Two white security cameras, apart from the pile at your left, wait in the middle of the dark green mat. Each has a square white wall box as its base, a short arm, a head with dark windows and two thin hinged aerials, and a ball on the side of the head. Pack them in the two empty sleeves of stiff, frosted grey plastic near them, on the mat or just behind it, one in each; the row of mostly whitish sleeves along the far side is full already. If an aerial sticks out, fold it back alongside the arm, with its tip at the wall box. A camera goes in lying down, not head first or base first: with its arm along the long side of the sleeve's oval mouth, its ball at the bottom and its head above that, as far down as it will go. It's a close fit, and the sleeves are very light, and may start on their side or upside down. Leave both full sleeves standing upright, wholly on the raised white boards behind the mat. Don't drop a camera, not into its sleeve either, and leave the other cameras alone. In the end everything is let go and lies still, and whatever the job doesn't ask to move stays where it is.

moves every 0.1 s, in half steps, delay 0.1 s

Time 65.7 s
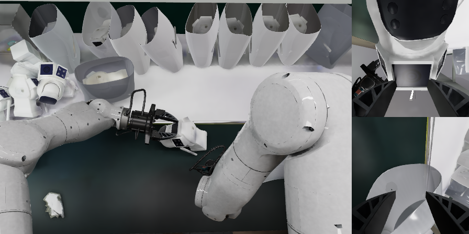C565 R555682295547568556508433574046e539564280 L500677318598518488512501599054e415606276

R518472580532498474500 L483524500497496486490
R514480559523498479500 L494516500496498494490
R509486542517498485500 L501512498e498522489
R504494519507500492500 L505510498e495514492
R502498505e484500496 L501510496
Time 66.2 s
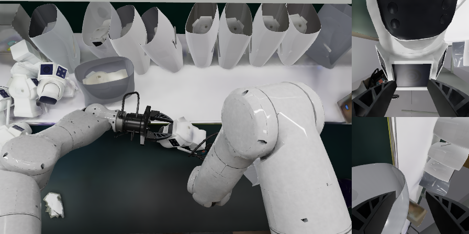C565 R558677310556545569494419558046e531571280 L497679319599509489511501599054e417616273

Re489496496 L501510496
L501510496
L501510496
L501508496
L504508495
L504508495
L501508496
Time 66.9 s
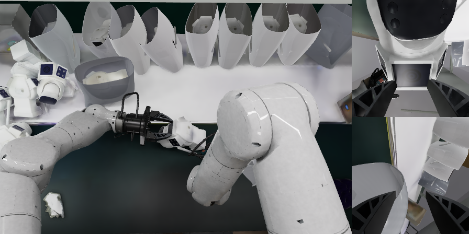C565 R558677311557544569493419558046e529571280 L497679319599509489510501599054e417617272

L501508496
L503508497
L504508495
L502508494
R509506510 L500510496498500499490
R517512522 L497512497499500497490
R531522536 L497512497498500495490
R539530543 L497512497498500495490
R537524536 L499512497498500495490
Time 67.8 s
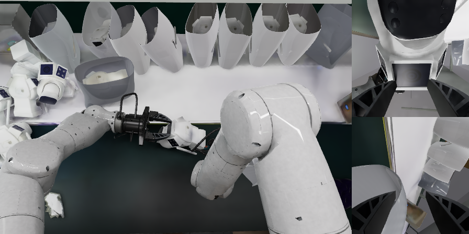C565 R562680316556545570493419558046e531573281 L495680319599506489511501599054e419620271

R527518525 L500512496500500496490
R512510513500500500460 L501510496499498497516
R505504504500500500460 L504508495498498499516
R501502498500500500468 L504506495498500499513
R501502498500500500488 L504502495
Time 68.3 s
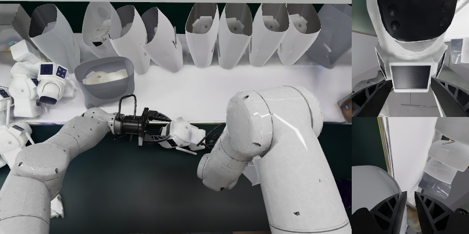C565 R566682321557544570493418557010e534576282 L495681319599504490510501599067e421623270

R501502498500500500494
R502502501500500500494
R502502501500500500494
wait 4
R500484500 L487498501
R500468500 L471496502
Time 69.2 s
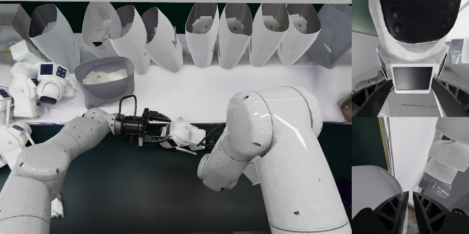C565 R567683321557544569493418557007e534576282 L495681319599504490510501599068e421624270

R507444505499504513494 L441490507496496509500
R514428508498508523494 L417486510493492517500
R532414517497514542494 L389474508490488532500
R540414518495518558494 L378470504485484544500
R547416518495522562494 L367458504486482548500e377378446
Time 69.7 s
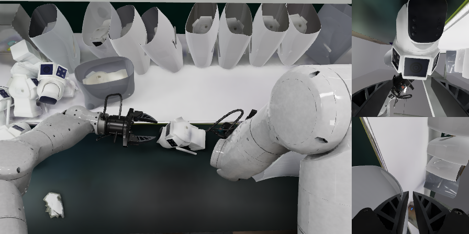C565 R569670322551556566510421560007e543556277 L482680318599515492506509599068e408613269

R540430513495520562494e645410391 L369456507486480546500e398398430
R532448510497518563494e640446394 L382454510491480539500
R529460507498520566494 L395460506489484539500
R527470508500520566494 L424468507494490528500
R526478510504520566494 L447474509497492518500
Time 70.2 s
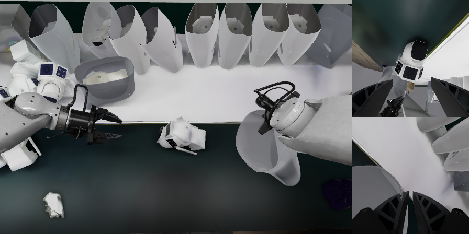C565 R577655326516582555564449558007e578536250 L450673317584555501484523596068e385588255

R525492508509518564494 L473488504499496508500
R523502507512518563494 L488492504
R523514502511516556494e584566449 L495500502
R522518504512514547494e572570457 L495500502
R514518503508510533494 L495500502
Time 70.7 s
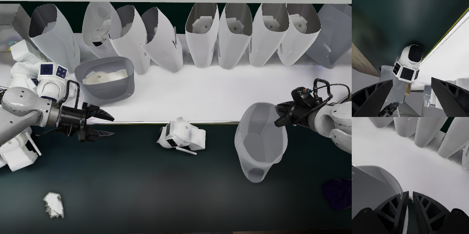C565 R582655327479576561589488545007e600545235 L446670317581559502481523595068e383585252

R512516502506506524494 L495500502
R506506502504502512494 L497500503
R505504498
R499498502
hold
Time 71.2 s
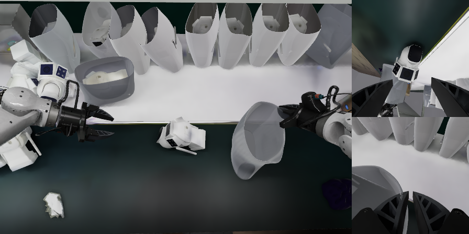C565 R584657327471570565591500541007e607553232 L445671318581559502480523595068e383585252

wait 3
R498508499
R498518499
R500532500499500497494
R499538502
R500532500
R500522500
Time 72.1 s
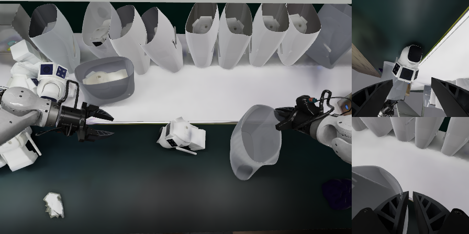C565 R584663327471571564591499542007e607556234 L445671318581559502480523595068e383585252

R502510501
hold
hold
hold
R502500501500502500530
R502500501500502500530
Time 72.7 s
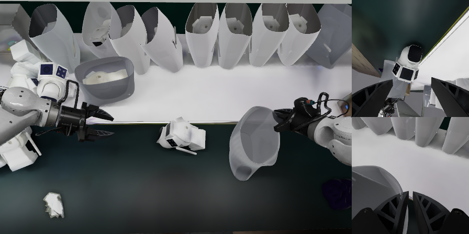C565 R584665327472571565591499541010e608558235 L445671318581559502480523595068e383585252

R500500500500500500522
hold
hold
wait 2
R504488491
R508478479
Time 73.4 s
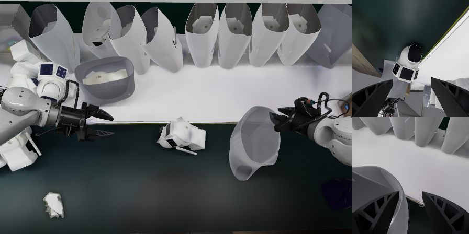C565 R584665327472571565591499541035e608557234 L445671318581559502480523595068e383585252

R515460463
R519448452
R480440469494488493500
R438440489488476487500
R398444508484464485540
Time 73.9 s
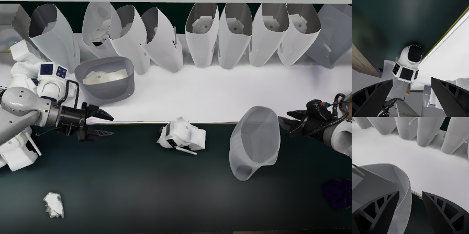C565 R583654319471574561589498546035e603547229 L445671318581559502480523595068e383585252

R383456514482456485540
R372482515481448482535e455482566
R375502513482446480515e448494583
R377532506483448483506
R385554503484448481500
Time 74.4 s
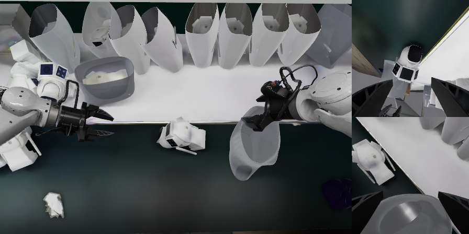C565 R554649321463587533562496578083e591540243 L445671318581559502480523595068e383585252

R400578493486454480500
R406586493490456481500
R414596488491460484500e437554585
R421598488492464486500e440564577
R434592487495470492500
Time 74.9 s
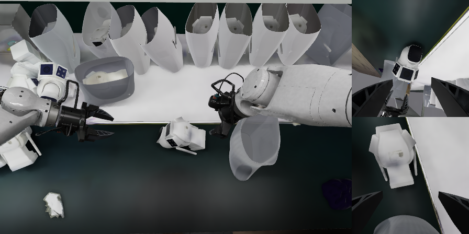C565 R530669320470595510527498596084e573548266 L445671318581559502480523595068e383585252

R447582488497474492500
R465560491498482495500
R474540494499488497500
R489518502
R494506500
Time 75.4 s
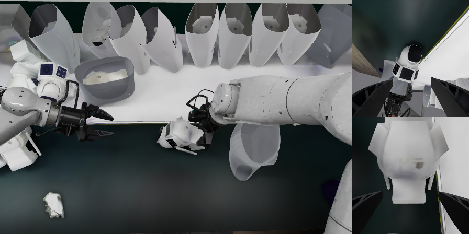C565 R520685317473596503510500599084e563559276 L445671318581559502480523595068e383585252

hold
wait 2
R493508502500500504500
R489516502500500511500
R484530502501500520500
R479540505502500527500
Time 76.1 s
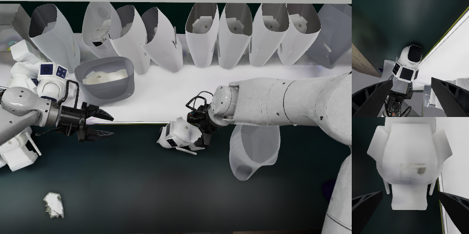C565 R517688317468595503509500600084e563562277 L445671318581559502480523595068e383585252

R482542502501500520500
R487536501501502509500
R488524504
R489520500
R493512502500500500460
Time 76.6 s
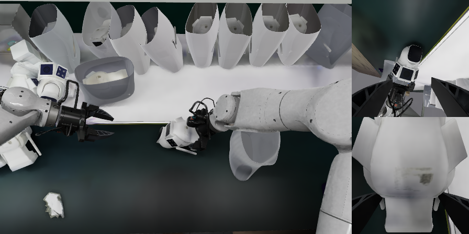C565 R514696318457590504509500600084e566571279 L445671318581559502480523595068e383585252

R497504501500500500460
R499500502500500500460
R501500503500500500460
R501500503500500500460
R501500503500500500460
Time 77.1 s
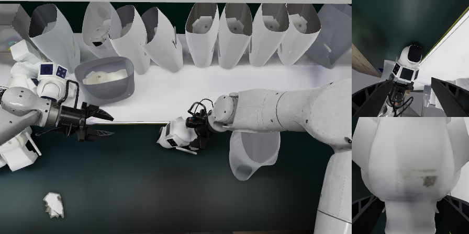C565 R513697318457590504509500600065e565572280 L445671318581559502480523595068e383585252

hold
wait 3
R495492502501500492490
R491486501499500485490
R478468502498498467490
R467456502495498453490
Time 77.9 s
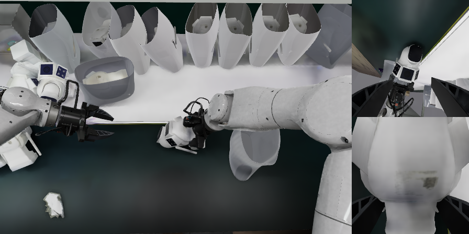C565 R513696318466594503510500600065e560570280 L445671318581559502480523595068e383585252

R450450502495496447490
R445452504496496445490
R442452505497496447490
R443452508498498450490e376524482
R463438507500494468490e428498481
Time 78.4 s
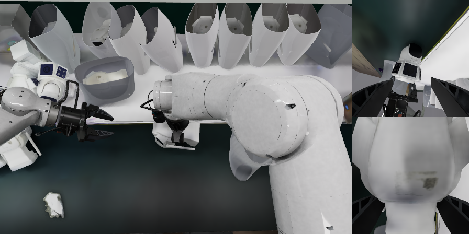C565 R504685318515599498510501600065e532563278 L445671318581559502480523595068e383585252

R479424505501492486490
R530402505506472496490
R566396500507450503490
R587392491505444504490e594378451
R588392489504444506490e603392439
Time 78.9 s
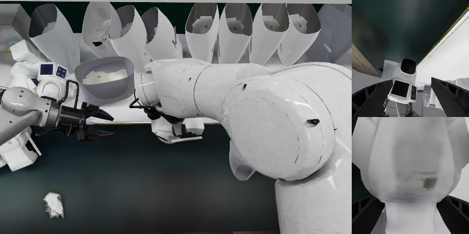C565 R508664320523597507483497598065e530549270 L445671318581559502480523595068e383585252

R583394485502446507490
R587392487502446505490
R592394489502446505490
R592396489502448505490
R599402489503448503490e617474408
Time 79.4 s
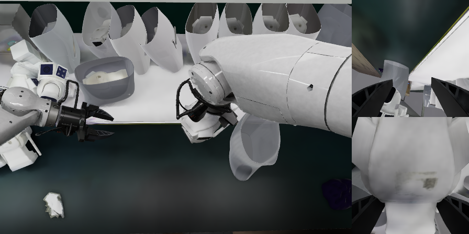C565 R528637317510598518435493576065e555528251 L445671318581559502480523595068e383585252

R603406489504444501490e623492410
R612430488503446499490
R620448489502446494490
R609484489501456492490
R600508492499466491490e590552468
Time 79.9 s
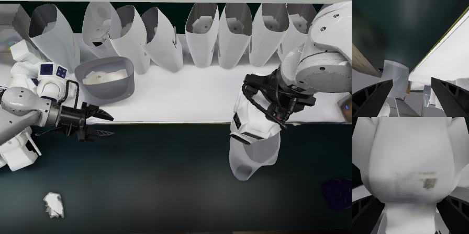C565 R556619315503597522406495533065e582527232 L445671318581559502480523595068e383585252

R568520490498478495490e566546485
R545518496499488497490
R518506498500494500490
R504500500
hold
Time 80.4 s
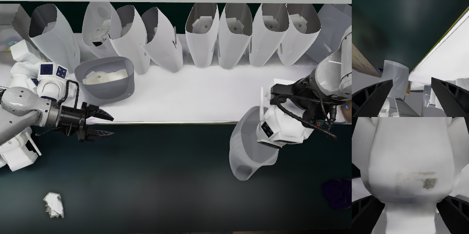C565 R570623313504598521402500519065e594535228 L445671318581559502480523595068e383585252

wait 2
R500510500
R499526497
R498552493501498498490
R495570490
R495576485
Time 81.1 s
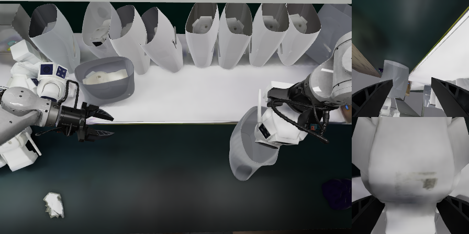C565 R570627314504597524402500518065e595537229 L445671318581559502480523595068e383585252

R496574483496498500490
R496568483494500500490
R496564483493500502490
R496556488e515528523
R497552490e514530520
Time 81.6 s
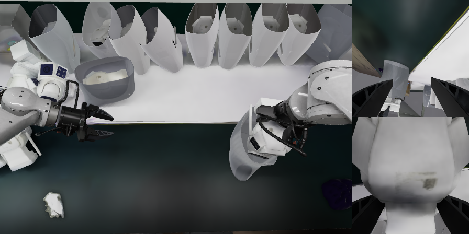C565 R569645311504598520402500518065e598543235 L445671318581559502480523595068e383585252

R497548492
R496546494
R495546496
R494546498
R497546501503500499490
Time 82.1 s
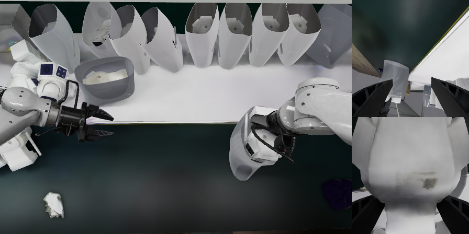C565 R569656310504598520402500518065e600548240 L445671318581559502480523595068e383585252

R500546506505500498490
R499550504
R497550501502498501490e507530522
R499550502e505532521
R496552500
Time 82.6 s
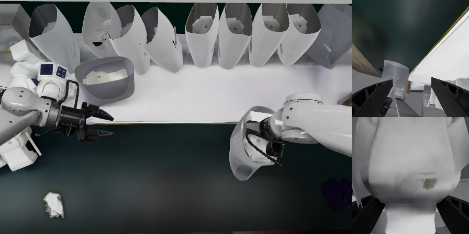C565 R569669311504597523402500518065e600554246 L445671318581559502480523595068e383585252

R496550499
R498548499
R498540499
R498534499
R497524501
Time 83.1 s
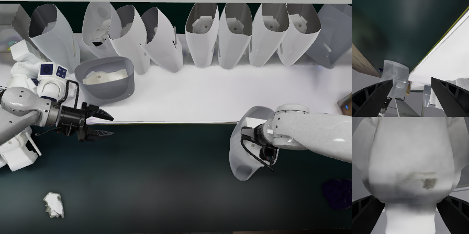C565 R569681311504597523402500518065e600560252 L445671318581559502480523595068e383585252

R498520499
R497510501
R496506499
R495504496
R495502496
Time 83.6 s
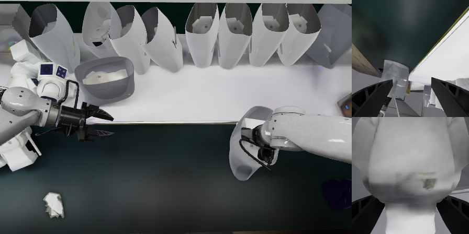C565 R569684312504597524402500518065e599562254 L445671318581559502480523595068e383585252

R495502496
R495502496
R497502497
R497502497
R497502497
R497502497
R497502497
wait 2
R499504497
R499506497
R499506497497500501514
R500504496497500501511
R501502496498500499509
R505502498
R505502498
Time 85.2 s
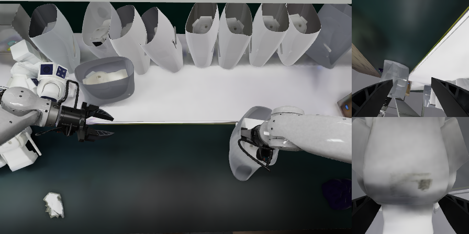C565 R568684312503597523401499517074e599562254 L445670318581559502480523595068e383585252

R505502498
R505486498
R504470500
R502440505
R501420509
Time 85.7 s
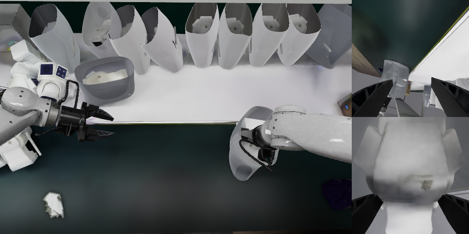C565 R569682310504598522401500517074e599561253 L445670318581559502480523595068e383585252

R503398510
R503386508
R534402485511508500472
R563426458515516499472e564520368
R572464447513522499483e559540375
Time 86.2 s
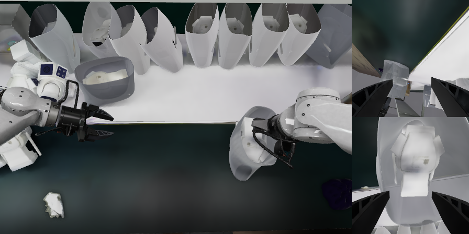C565 R573658308506597524402501521057e604552236 L445670318581559502480523595068e383585252

R563482460515522499500
R551496468511516498500
R537502476508510497500
R521500489505504498500
R509496499
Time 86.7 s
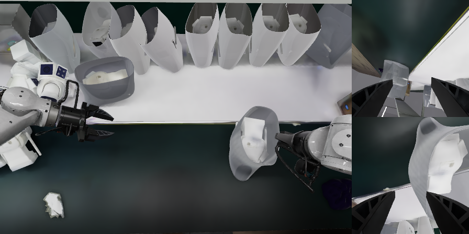C565 R586656298511594531406500533047e611556216 L445670318581559502480523595068e383585252

R504494506
R504496506
R504496506
R504494506
R502496505
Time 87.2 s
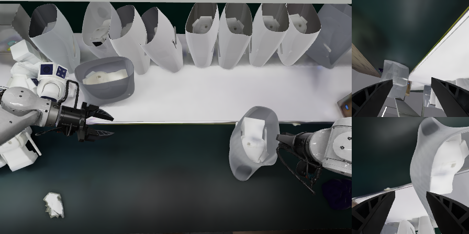C565 R586656297511594532406500533047e611555215 L445670318581559502480523595068e383585252

R503498503
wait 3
R502512507
R505526510
R505548515
R507562520
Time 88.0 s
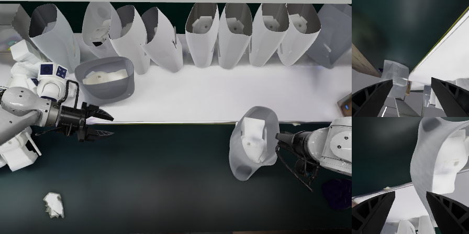C565 R587659300511594533406500533047e612558217 L445670318581559502480523595068e383585252

R504554517
R502538511
R500518506500502500460
R500508500500502500460
R500500500500500500468
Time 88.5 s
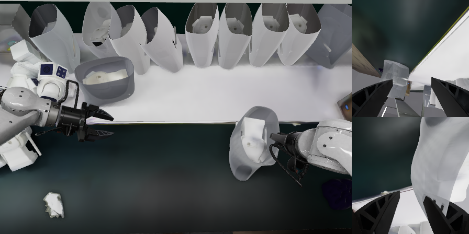C565 R588668303512594532406500534023e615569221 L445670318581559502480523595068e383585252

R500500500500500500488
R503500499498500499495
R503502499498500499495
R503502499498500499495
R505502498
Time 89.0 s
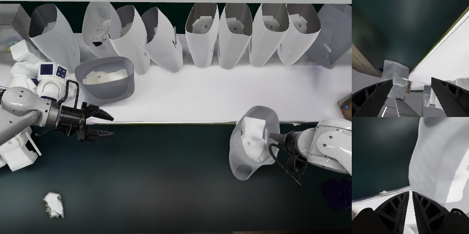C565 R588668303511594533406499534006e615569221 L445670318581559502480523595068e383585252

R503502497
R503502499
hold
R503484499
R501468498
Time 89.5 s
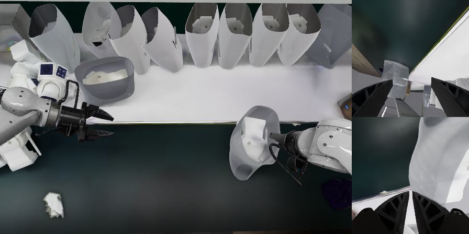C565 R588668303511594532406499534006e615569221 L445670318581559502480523595068e383585252

R500438506503502499496
R490416513504504501500
R486436559506526502500
R483468599504548500500
R476490622505562504497e440470653
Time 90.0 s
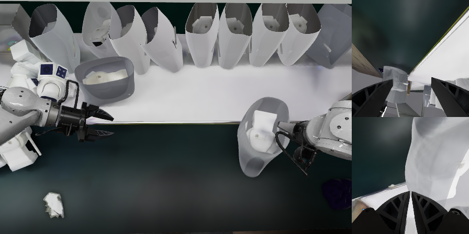C565 R590656305516594529409502542004e613562222 L445670318581559502480523595068e383585252

R471492635504564501497e411462667
R472492637504562500497
R476492634505564498497
R477492624505558498497
R477492615506552500497
